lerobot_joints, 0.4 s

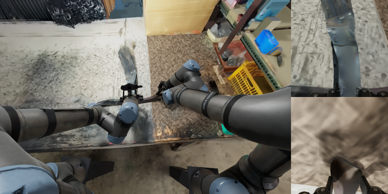R joints -63 -116 -115 -34 120 99, 489 -101 20, -17 47 -87, -94 -33 0, 46. L joints -119 -107 -135 7 114 -31, 454 74 80, 65 11 -75, 16 -99 0, 23. Camera 103 -35 761, 45 3 -89, 7 -100 0
{"right_j1.pos": -62.9, "right_j2.pos": -115.8, "right_j3.pos": -115.3, "right_j4.pos": -34.3, "right_j5.pos": 119.8, "right_j6.pos": 98.9, "right_grip.pos": 52, "left_j1.pos": -118.8, "left_j2.pos": -107.3, "left_j3.pos": -134.9, "left_j4.pos": 6.6, "left_j5.pos": 114.0, "left_j6.pos": -30.9, "left_grip.pos": 26}

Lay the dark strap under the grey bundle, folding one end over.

{"right_j1.pos": -64.2, "right_j2.pos": -119.2, "right_j3.pos": -109.0, "right_j4.pos": -38.1, "right_j5.pos": 119.9, "right_j6.pos": 97.3, "right_grip.pos": 6, "left_j1.pos": -118.9, "left_j2.pos": -107.5, "left_j3.pos": -135.0, "left_j4.pos": 6.7, "left_j5.pos": 114.0, "left_j6.pos": -30.8, "left_grip.pos": 0}
